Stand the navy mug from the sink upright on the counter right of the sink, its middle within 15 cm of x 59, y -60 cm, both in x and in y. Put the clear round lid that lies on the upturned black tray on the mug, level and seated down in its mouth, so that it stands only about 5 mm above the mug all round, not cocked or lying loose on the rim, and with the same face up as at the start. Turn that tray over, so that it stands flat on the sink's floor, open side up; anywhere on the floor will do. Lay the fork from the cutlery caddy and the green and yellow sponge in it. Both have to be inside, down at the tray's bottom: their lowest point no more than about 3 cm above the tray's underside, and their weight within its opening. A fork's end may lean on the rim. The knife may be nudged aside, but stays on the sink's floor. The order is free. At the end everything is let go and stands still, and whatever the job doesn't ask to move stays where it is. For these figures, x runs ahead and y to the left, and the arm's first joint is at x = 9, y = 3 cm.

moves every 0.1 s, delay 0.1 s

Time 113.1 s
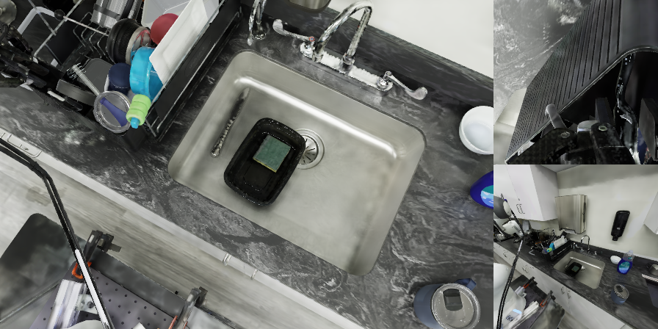C572 R393693358555583490501511599024e408581271

R508515501
R507514501503499501500
R506514501503499502500
R505512501503499502500
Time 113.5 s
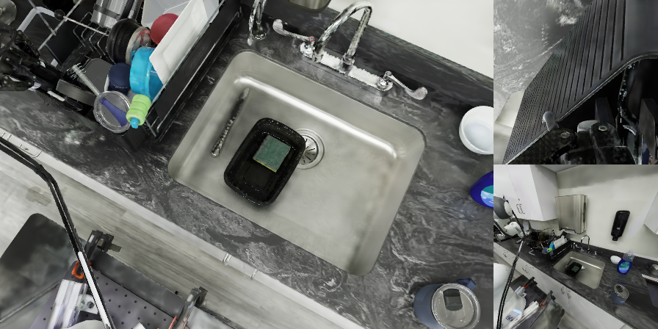C572 R395696358555583490501511599024e409582272

R506511501503499501500
R506512501503499501500
R506513501503500501500
R506513501503500501500
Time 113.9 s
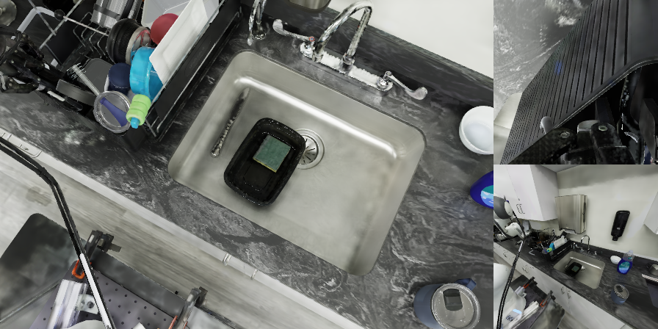C572 R396697358555583490501511599024e409582272

R505511501503500502500
R503509502503500502500
R502507502503500502500
R501506501503500501500
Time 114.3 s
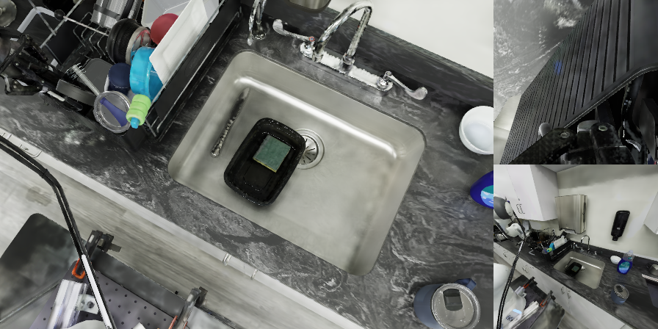C572 R397699358555583490501511599024e409582273

R501505501503500501500
R501505501503500501500
R502504501
R502503500
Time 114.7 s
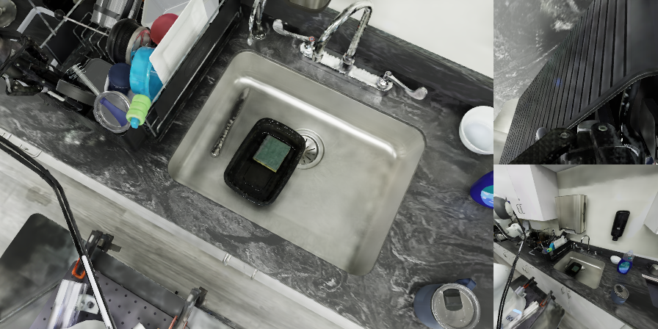C572 R397700358554583492501509600024e409582273

hold
R501498500
R501497500
R501497500
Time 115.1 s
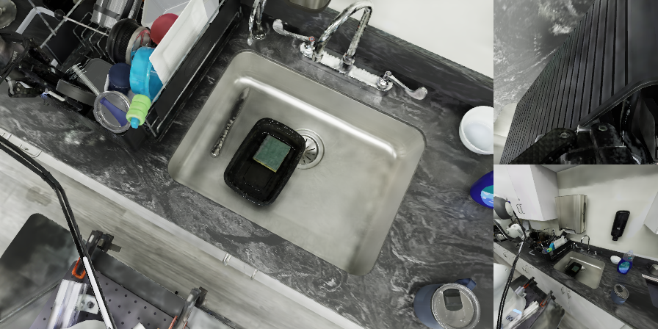C572 R397701358554584492501509600024e410582273

R501497500
R501497500
R501497500
R501497500
R501497500
R501498501
R500498501
hold
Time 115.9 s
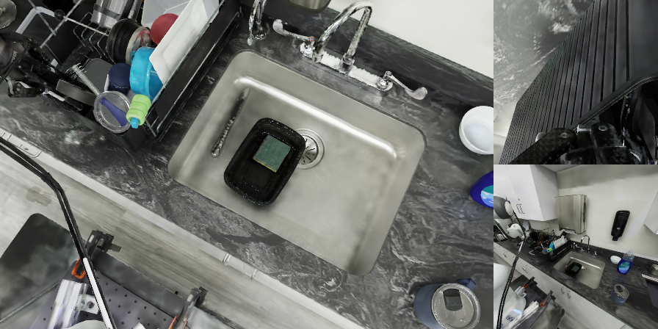C572 R398700358554584493501508600024e410581272

hold
R500499501500500500475
R500499501500500500475
R500499500500500500478
R498502498499500500488
